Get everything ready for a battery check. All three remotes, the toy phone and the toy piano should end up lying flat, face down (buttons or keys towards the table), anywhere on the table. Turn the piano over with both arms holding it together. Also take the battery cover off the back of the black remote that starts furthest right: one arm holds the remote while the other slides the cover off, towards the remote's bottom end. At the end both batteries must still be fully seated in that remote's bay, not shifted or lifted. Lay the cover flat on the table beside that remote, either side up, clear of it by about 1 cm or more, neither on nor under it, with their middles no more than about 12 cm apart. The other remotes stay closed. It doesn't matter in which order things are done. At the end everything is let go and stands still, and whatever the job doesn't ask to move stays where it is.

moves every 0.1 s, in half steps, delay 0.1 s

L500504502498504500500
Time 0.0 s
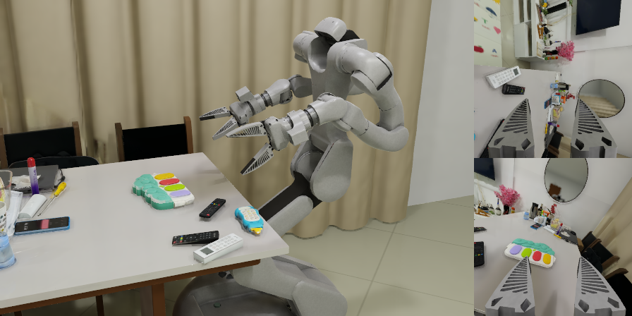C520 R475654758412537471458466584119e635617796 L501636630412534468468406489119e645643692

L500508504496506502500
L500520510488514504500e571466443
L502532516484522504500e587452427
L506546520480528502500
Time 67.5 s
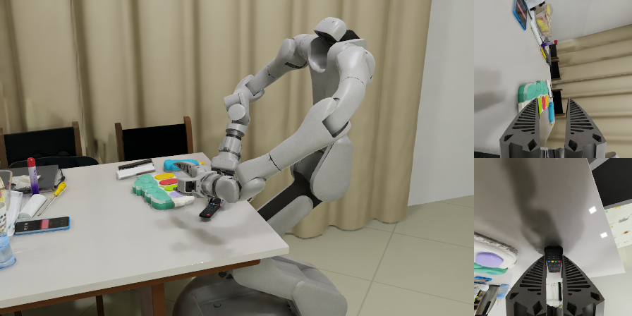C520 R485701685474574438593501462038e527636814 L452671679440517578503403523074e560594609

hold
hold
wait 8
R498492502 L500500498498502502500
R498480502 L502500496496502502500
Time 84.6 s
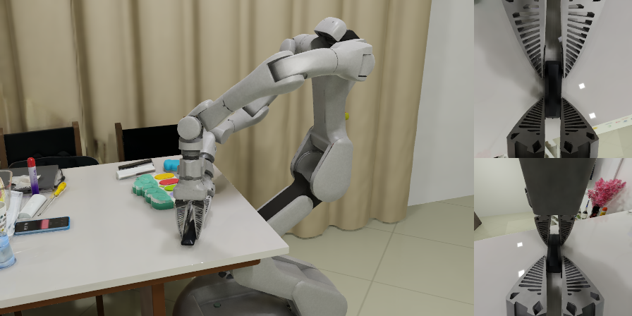C520 R470701647491551414400500510037e531649786 L467703629498598478599499489039e533565634

R500498498500500500505
hold
hold
hold
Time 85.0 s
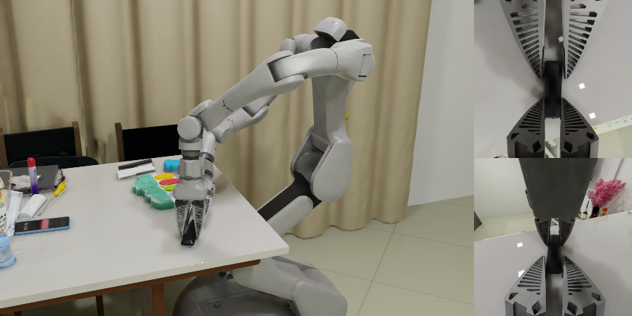C520 R470700647492550414400500510042e531648786 L467703629498598478599499489039e533565634

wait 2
R498498502
R498496502
R498496500500500500495
R498498500500500500495
R498498502500500500489
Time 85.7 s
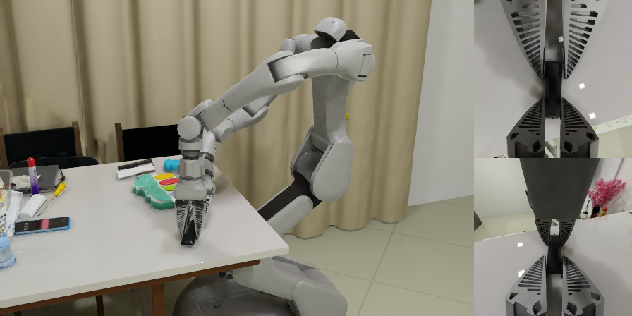C520 R470700647492551414400500509038e531648786 L467703629498598478599499489039e533565634

R498500502500500500489
R500500502498500500489
R500500502500500500495
R500500500500500500495
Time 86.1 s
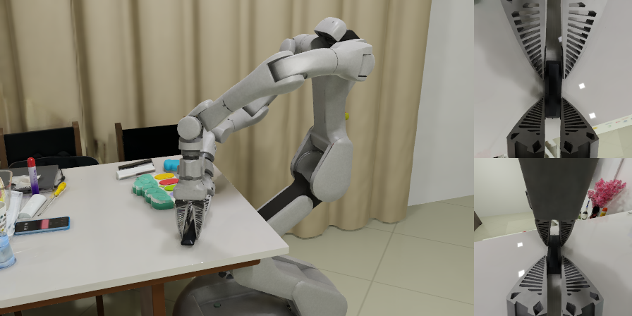C520 R470700647492550414400500509034e531648786 L467703629498598478599500489039e533565634

R500500500500500500495
R500500500500500500505
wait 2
R500500502
R500500506
R500500512
R502500518
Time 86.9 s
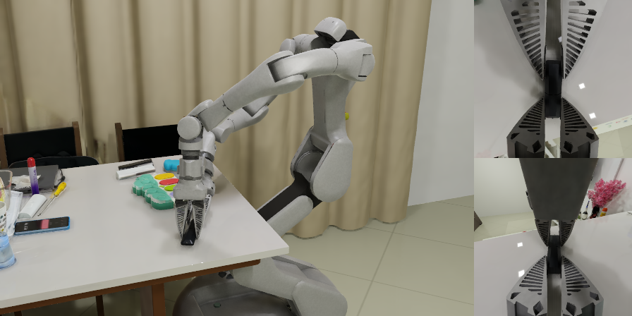C520 R470700647492550414400500509034e531648787 L466703629498598478599500489039e533565634

R502500520
R502500522
R502494520
R502486516
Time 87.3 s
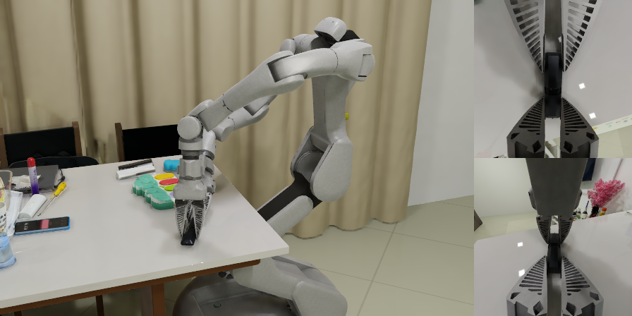C520 R470699651492550414400500509034e531648790 L466703629498598478599500489039e533565634

R490476510
R478468508
R458472507
R446484505
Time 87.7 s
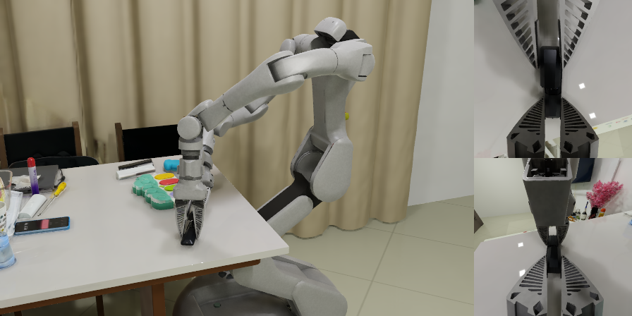C520 R468695653492551414400500509034e530647791 L466703629498598478599500489039e533565634

R438494505
R444494501
R460496501
R476508498
